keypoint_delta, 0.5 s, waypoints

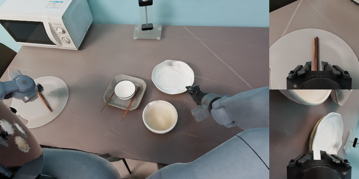R 171 794 496, -26 62 74, -37 -77 52, 17. L -618 803 532, -37 82 43, 76 0 65, 27. Camera 858, -9 84 54, 99 11 0

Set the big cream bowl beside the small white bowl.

R504467490502506494496494503 L500500500503500503496500497
